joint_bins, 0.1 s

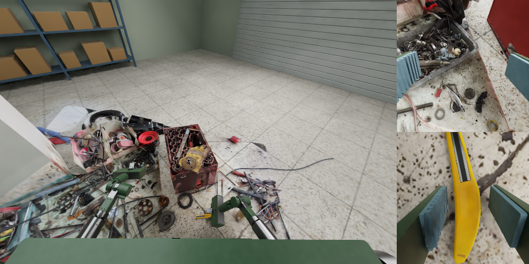R joints 106 -90 -114 -54 33 60 -76, 406 -74 22, 3 42 -91, 100 -8 0, 42. L joints -82 -88 101 -99 11 44 -18, 632 395 207, 74 0 -67, 2 -100 3, 86. Torso joints 272. Base. Camera 139 -1 1007, 73 0 -68, 0 -100 1

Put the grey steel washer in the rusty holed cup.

127 129 128 119 126 133 132 123 128 128 128 128 128 128 128 255 128 128 128 128
